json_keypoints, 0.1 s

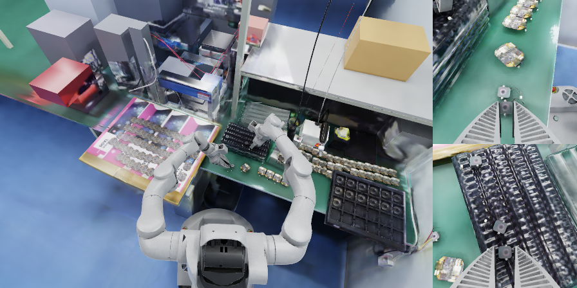R 694 -203 107, 23 15 -96, 76 -65 8, 28. L 591 -46 22, -2 -57 -82, -100 3 0, 19. Camera -145 30 1332, 57 0 -82, 3 -100 2
{"right": {"points": [666.5, -221.4, 222.4, 675.6, -187.7, 105.0, 712.2, -219.0, 108.9]}, "left": {"points": [592.9, 22.5, 121.0, 571.3, -45.2, 22.3, 610.5, -46.5, 22.4]}}

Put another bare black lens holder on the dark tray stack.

{"right": {"points": [665.0, -222.0, 236.3, 673.3, -188.1, 118.7, 711.7, -220.8, 122.8]}, "left": {"points": [594.1, 22.7, 139.2, 578.2, -45.3, 40.6, 607.0, -46.1, 40.7]}}
